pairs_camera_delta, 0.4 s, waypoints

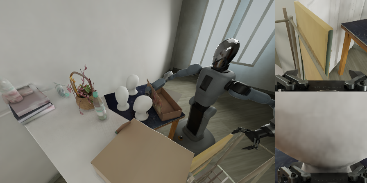R 54 239 1275, -32 87 -37, -93 -21 31, 93. L 659 338 752, -83 47 30, -5 -59 80, 103. Camera 1010, 0 -80 -59

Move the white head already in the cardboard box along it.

R: position x=-8 y=+7 z=-4 rotation rx=-0.2 ry=-2.3 rz=-0.3 grip=-41
